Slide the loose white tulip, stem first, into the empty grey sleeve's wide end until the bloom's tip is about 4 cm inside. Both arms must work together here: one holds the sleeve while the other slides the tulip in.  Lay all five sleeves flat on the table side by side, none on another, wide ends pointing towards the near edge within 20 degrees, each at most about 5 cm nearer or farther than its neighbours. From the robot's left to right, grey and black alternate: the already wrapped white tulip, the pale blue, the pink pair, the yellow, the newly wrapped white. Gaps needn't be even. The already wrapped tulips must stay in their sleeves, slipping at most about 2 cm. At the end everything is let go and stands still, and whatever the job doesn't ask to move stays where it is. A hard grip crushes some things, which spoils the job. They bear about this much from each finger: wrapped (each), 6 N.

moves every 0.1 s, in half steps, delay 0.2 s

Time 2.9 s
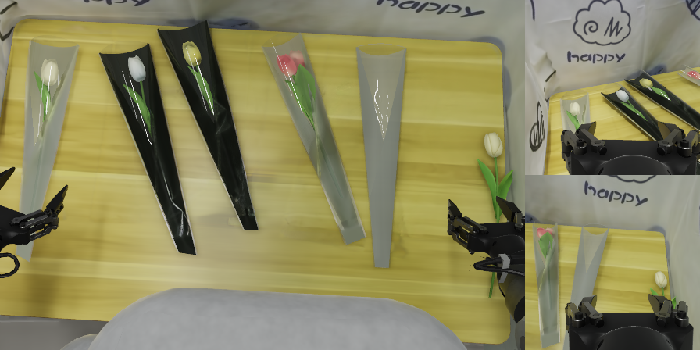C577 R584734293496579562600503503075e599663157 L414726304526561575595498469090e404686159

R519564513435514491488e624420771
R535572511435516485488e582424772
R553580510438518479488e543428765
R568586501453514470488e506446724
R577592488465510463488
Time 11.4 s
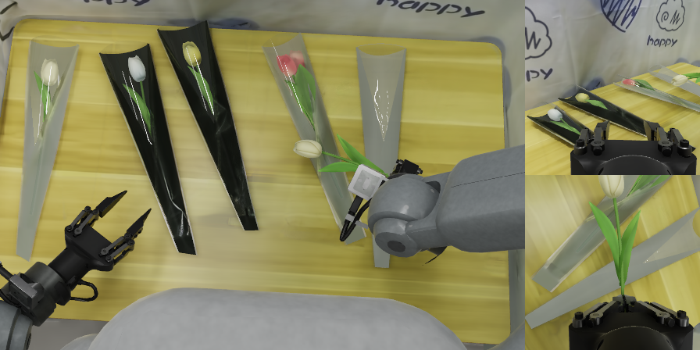C577 R556757307517593533540462584003e601615279 L451741297555544571580498440051e403684157

R426492534502440498500e407448538 L571532482507518491500
R426494532500440498500e396446534 L571530484507516493500
R431492538502440496500 L567530485507516493500
R433494535502444498500 L559524487505514492500
R432494533502444498500 L549524490504512494500
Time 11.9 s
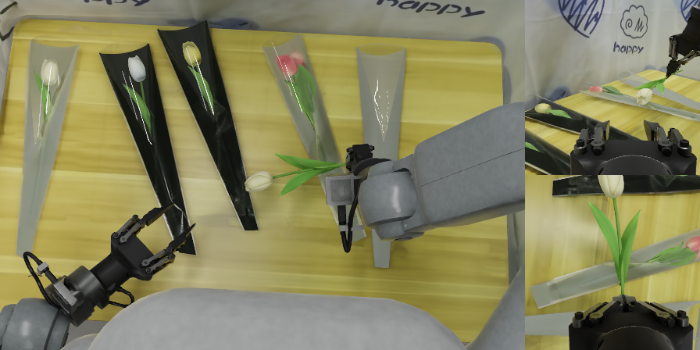C577 R536755314497593537490463592003e581603288 L469749293568535564570497428051e403690162

R448494528502456498500 L540518493504510496500
R462496525502468498500e494500502 L532512493504508496500
R481498514502482498500e514506499 L518506497504504496500
R493498509 L506502500
hold
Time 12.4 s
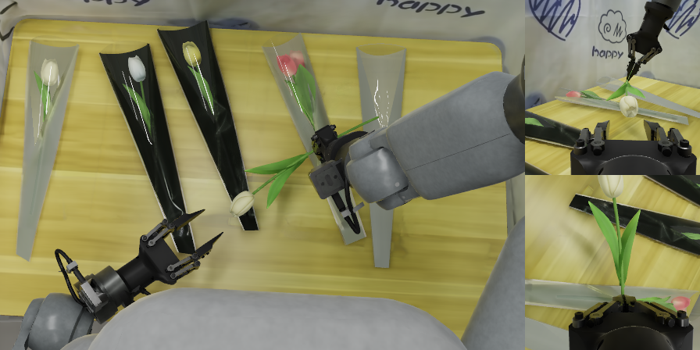C577 R523754321483592534455462580003e571599290 L480754290575530559563497422051e404695166

hold
hold
hold
hold
hold
L511500507
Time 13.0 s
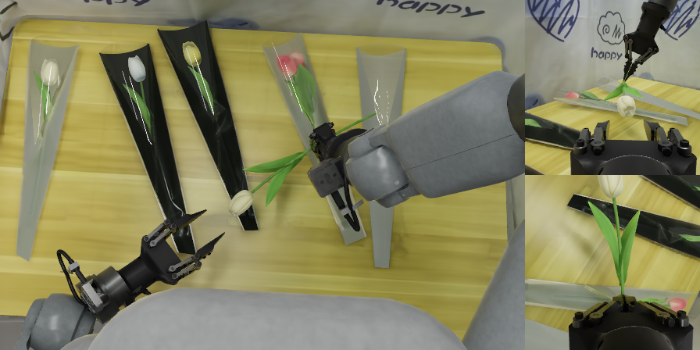C577 R523754321483592534455462581003e572599290 L480754291575529559562497422051e405696167

L519500515
L534502525
L543504531498498502500
L543502531
L538500527e504524526
L528504522498498500494e494518525
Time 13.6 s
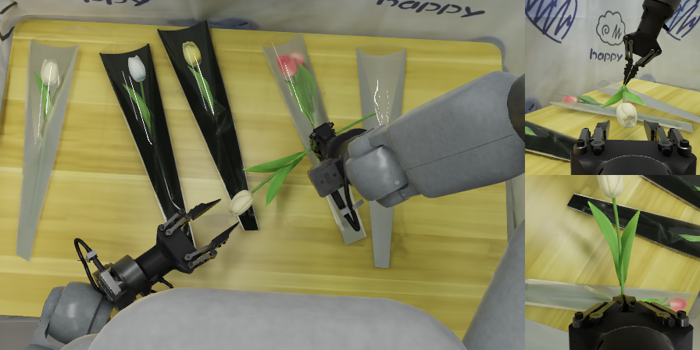C577 R523754321483592534455462581003e572599290 L487754296575529560563498422051e408701170

L521506512498500500494
L510508505498500502488
L500506502498500502488
L498504500498500500488
L498504500498500500488
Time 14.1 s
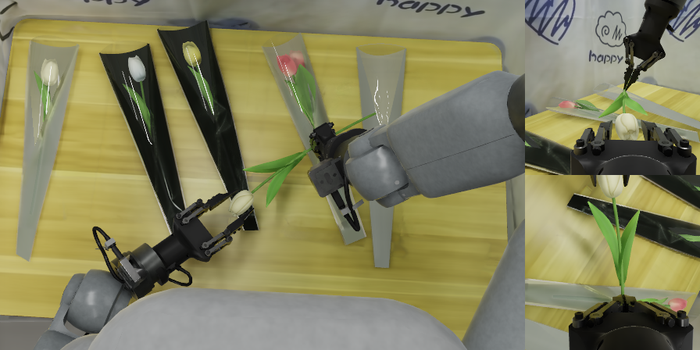C577 R523754321483592534455462581003e572599290 L493753300575529560563497423038e409705174

L498504500498498502492
L498504500
L498504498
L498504498
hold
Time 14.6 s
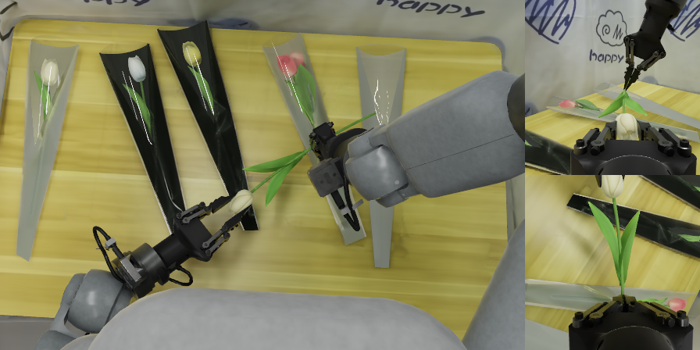C577 R523754321483592534455462580003e572599290 L493753300574529560564497423030e409705174

R500500500500500500517
R500500500500500500517
R500500500500500500513
hold
hold
hold
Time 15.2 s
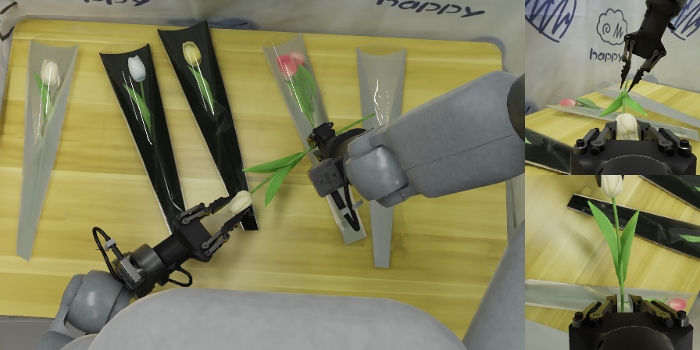C577 R523754321483592534455462581019e572599290 L492754300574530560564497423030e409705174

hold
R502476500500502500510
R502450500500504500510
R515452513496528498527
R528468522492552497522e536494479 Le485498507
R530486526490562499540e534514495 L489500493e476490502
R528498528490568501540 L481500483
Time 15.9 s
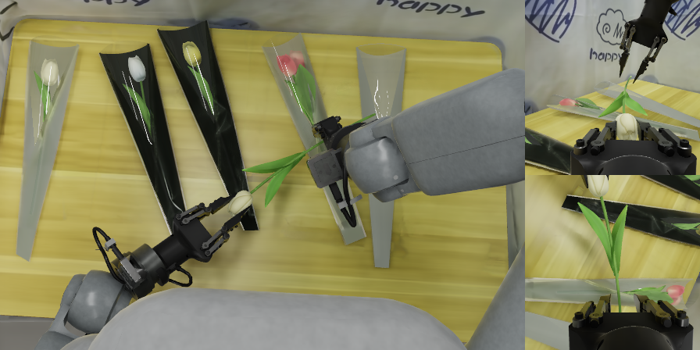C577 R526748321490594533466465588040e574594286 L492754300574530561564497423030e409704174

R534506529488570501532 L464496477
R532506530488568503515e491514513 L454494472
R535506531490570505505e483506511 L441496465
R539506535490568503500 L433496459500502500500
R539510533490568505500 L426498458
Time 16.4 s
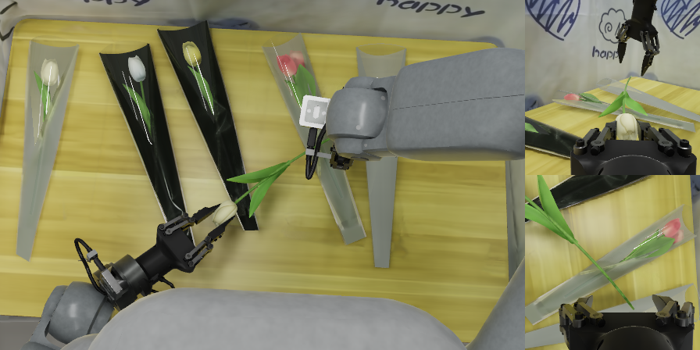C577 R537748328509597520532478592088e578599287 L483754294574530560564497423030e402697170

R539514533491570507500e489512513 L426498458
R541522531491570509500e481512516 L426500456
R545526537493570507500 L426500454502502500500
R545536533495570508500 L426500456
R544542529495570510500e503536516 L426502456
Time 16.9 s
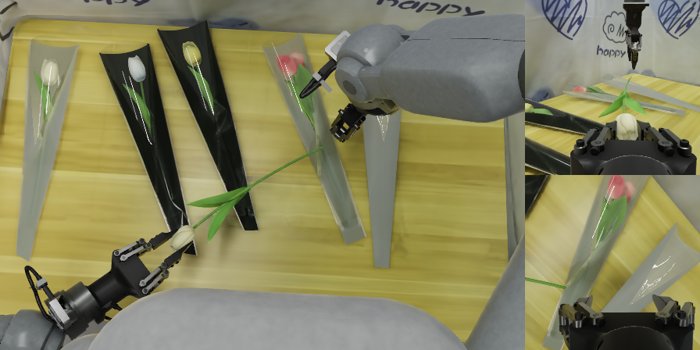C577 R546752335510599503582490556088e577603290 L464754283575529559563496422030e393684164

R546544526497568510500e507536513 L435500461
R549540530499564508500 L443502466
R536532521499552508500 L458500475
R531526516500540506500 L466500481e505488490
R517514509500520504500e532526493 L483496491e509498491
